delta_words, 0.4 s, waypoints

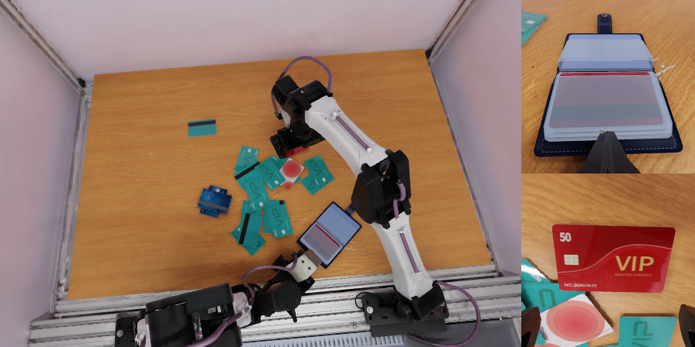R 88 821 379, 0 100 -1, 91 1 42, 92. L 113 848 84, 65 42 63, 70 -1 -72, 0. Camera 864, -2 94 34, 100 2 0

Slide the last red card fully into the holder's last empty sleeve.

R right 2 down 10 near 1 cw 1 open 1 L left 2 down 12 tipnear 1 tipleft 2
